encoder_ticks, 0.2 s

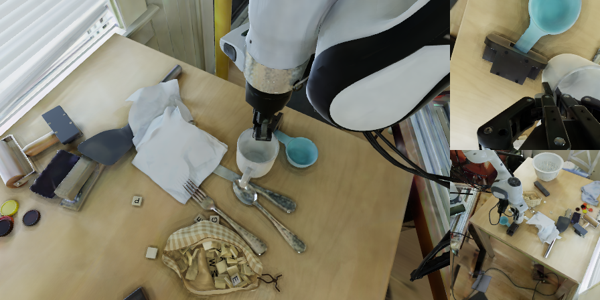R joints -1 15 -7 -142 4 157 -11, 467 -72 85, 0 1 -100, 0 100 1, 7. Camera 518 204 535, 3 -45 -89, -100 -7 0
2036,2213,1963,427,2091,3833,1927,7

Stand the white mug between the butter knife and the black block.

2036,2212,1962,427,2090,3828,1928,5
